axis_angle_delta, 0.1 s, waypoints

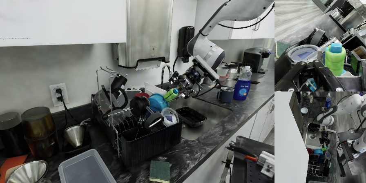R 453 -9 402, 18 95 -24, 76 3 65, 53. Camera 244 552 622, 55 -76 -35, -81 -58 -1

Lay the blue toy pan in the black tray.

position: 0.1 0.4 -0.4; rotation: -0.51 -0.11 -0.85 1.7; gripper: 5.2
